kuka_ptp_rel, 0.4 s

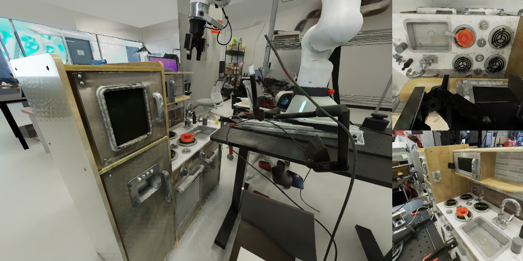R joints 19 -5 1 -130 -5 133 19, 511 177 479, 15 -1 -99, -8 100 -2, 88. Camera 41 832 428, 53 -76 -38, -82 -57 0

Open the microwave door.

PTP_REL {A1 1.55, A2 2.58, A3 -2.33, A4 0.63, A5 -0.48, A6 5.44, A7 0.70}
